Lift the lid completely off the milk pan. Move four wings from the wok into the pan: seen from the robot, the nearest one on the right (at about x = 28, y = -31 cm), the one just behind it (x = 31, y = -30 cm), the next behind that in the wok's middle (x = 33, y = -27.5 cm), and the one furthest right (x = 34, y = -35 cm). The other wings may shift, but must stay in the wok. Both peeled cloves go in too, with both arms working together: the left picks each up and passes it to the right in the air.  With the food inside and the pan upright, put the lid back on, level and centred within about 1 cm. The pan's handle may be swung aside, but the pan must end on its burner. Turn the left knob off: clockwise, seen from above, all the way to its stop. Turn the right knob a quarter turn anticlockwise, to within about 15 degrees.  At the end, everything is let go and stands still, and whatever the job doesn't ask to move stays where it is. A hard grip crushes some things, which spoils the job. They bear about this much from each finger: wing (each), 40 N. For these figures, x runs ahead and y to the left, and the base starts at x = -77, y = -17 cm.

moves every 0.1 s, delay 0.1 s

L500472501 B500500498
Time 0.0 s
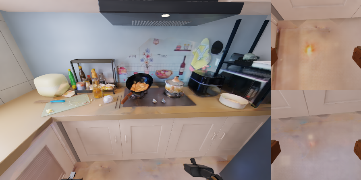C527 R604710343500581559600503496072e609648223 L395717326500580559600501500072e389648206 E500527

L502444502
L502435504
L502436503
L502436504
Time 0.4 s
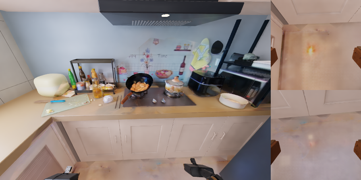C527 R604710343500581559600503496072e609648223 L394694326499581559600501500072e387648208 E500527

L502435504
L504434505
L506435506
L513436506
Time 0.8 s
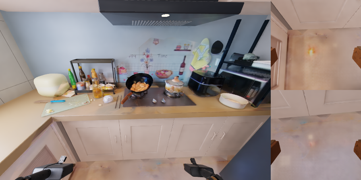C527 R604710343500581559600503496072e609648223 L395666326499581558600501500072e387649220 E500527

L520436505501502500500
L529439505499506500492
L536441507498508499492
L541444507499508499490
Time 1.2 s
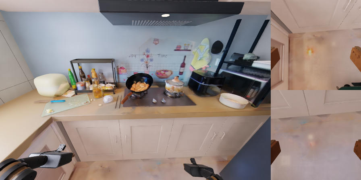C527 R604710343500581559600503496072e609648223 L403641327502583556600502495066e393646247 E500527

L545447506499508500492
L546448504499508500490
L546447504499507500492
L546448504498507500491
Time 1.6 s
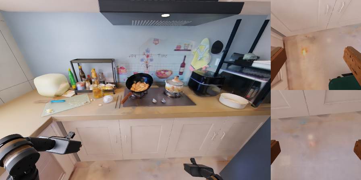C527 R604710343500581559600503496072e609648223 L422619328508585552599501484053e409633275 E500527

L546448504498508500493
L545448503498508500490
L545449502498507500492
L546449501498507500490
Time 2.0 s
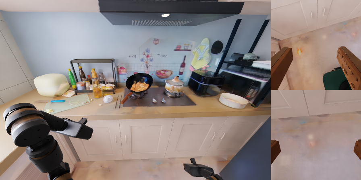C527 R604710343500581559600503496072e609648223 L441598329513587547596500473041e430613291 E500527

L545449501498508500492
L526470500499505500500
L506491500
L500499500
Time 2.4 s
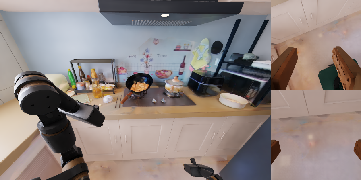C527 R604710343500581559600503496072e609648223 L455583329517588544594499465032e443596295 E500527

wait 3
R502500500e501500500
R508498501501501500500e506499500
R516496504502502499500e511498499
R525493506503503498500e517497499
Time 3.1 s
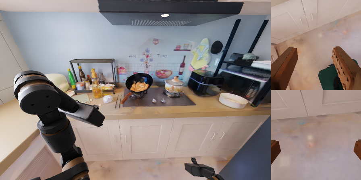C527 R606709344501580560600503495072e611648223 L455583329517588544594499465032e443596295 E500527

R532489506505504498500e523496498
R538486507506505498500e528494497
R544483508506505498500e533492497
R549478509507505498500e537489497
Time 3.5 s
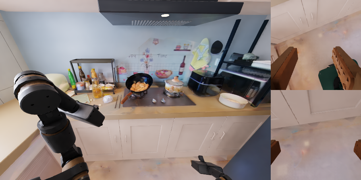C527 R623703348508574567599501487072e623645222 L455583329517588544594499465032e443596295 E500527

R552473509508505498500e541485496
R554469508508504497500e544481495
R555465508509503497500e546477494
R554460507510503498500e548472493
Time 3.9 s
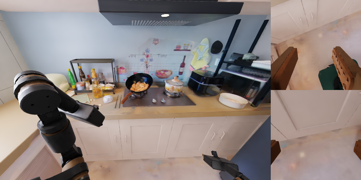C527 R643691351514565574598501481072e639638220 L455583329517588544594499465032e443596295 E500527

R553456505509502499500e549467493
R551453504508501499500e549461493
R547449503508500500500e548455493
R543447501508499500500e546450492
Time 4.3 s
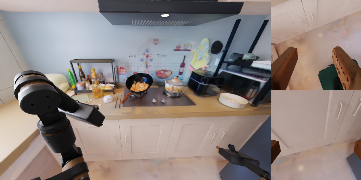C527 R667668354516553584598505479072e662620217 L455583329517588544594499465032e443596295 E500527

R538446499506498501500e542444492
R533445496504497501500e539439492
R528444494503497502500e534433492
R523447491501496503500e528429492
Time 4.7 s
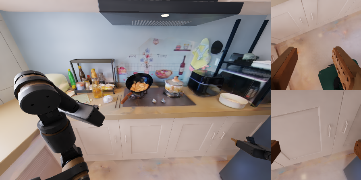C527 R680647353511547588598510482072e677598214 L455583329517588544594499465032e443596295 E500527

R518448488499495503500e522425493
R514450486497496503500e515422494
R511452484495497503500e508421495
R508454481493498503500e500420496
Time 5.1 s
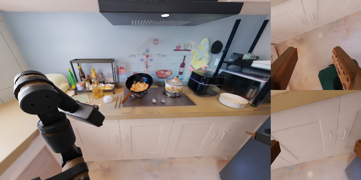C527 R686622347501550587598518488072e685561211 L455583329517588544594499465032e443596295 E500527

R506457478491500504500e492419497
R504460475489501504500e484420498
R501462473488502504500e477423499
R501463471487505503500e470426500
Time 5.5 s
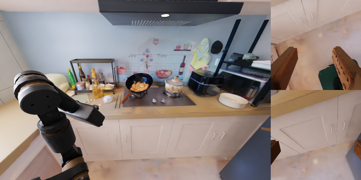C527 R687604336497563578596524484072e679528210 L455583329517588544594499465032e443596295 E500527

R500464470487507503500e463430501
R498465469487508502500e457435503
R497466467486511502500e452440504
R496467467486512501500e448446504
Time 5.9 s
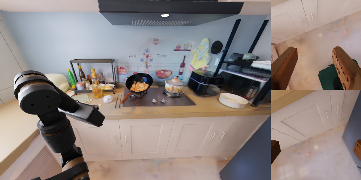C527 R685589322502578563590526465072e662499211 L455583329517588544594499465032e443596295 E500527

R496467467487513500500e445452505
R495468467489515500500e442458505
R493469468490516499500e441464505
R491469468490517498500e441471506
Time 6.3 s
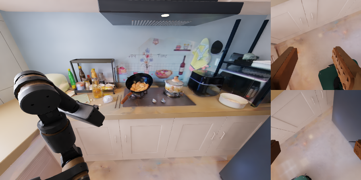C527 R683578309512587548581520445072e641482213 L455583329517588544594499465032e443596295 E500527

R490470470491517498500e441477506
R489472472493517498500e443482506
R488474473494517497500e445487505
R488475475495516497500e448491505
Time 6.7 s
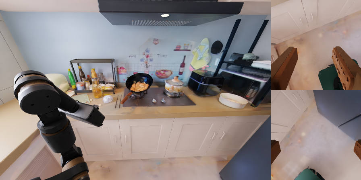C527 R677564295525592530561509421072e614472215 L455583329517588544594499465032e443596295 E500527

R487477478496516497500e452495505
R487479480497515496500e456498504
R488482482498513496500e460500504
R488485484498512497500e465502504
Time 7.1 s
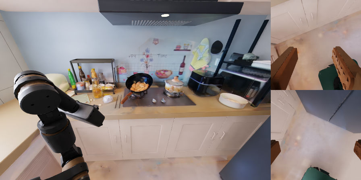C527 R671555285535592518541503409072e595470217 L455583329517588544594499465032e443596295 E500527

R489486487499510497500e470503503
R491489490499508497500e475503502
R493492491499507498500e481503503
R495494494500505499500e487502502
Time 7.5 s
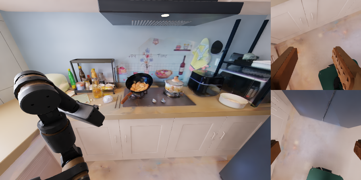C527 R667551281539591513529500404072e585471218 L455583329517588544594499465032e443596295 E500527

R497497497e493501501
Re497501501
hold
hold
